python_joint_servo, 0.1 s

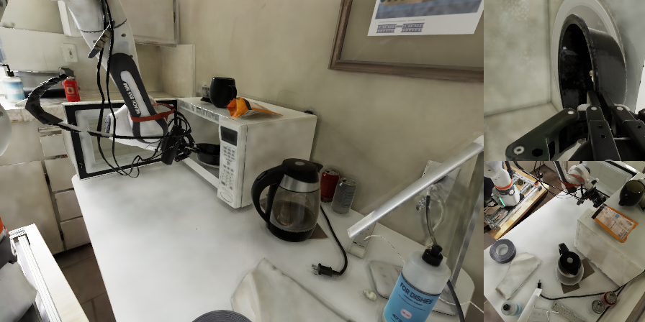R joints 33 33 -3 -119 -129 135 67, 643 259 133, 91 -11 -40, -40 7 -91, 8. Camera 69 -478 483, 70 60 -39, 67 -74 7
arm.servo_j([0.579, 0.568, -0.055, -2.075, -2.249, 2.356, 1.175])
arm.gripper.move(0.008)

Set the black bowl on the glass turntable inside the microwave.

arm.servo_j([0.538, 0.642, -0.067, -1.927, -2.277, 2.445, 1.114])
arm.gripper.move(0.000)
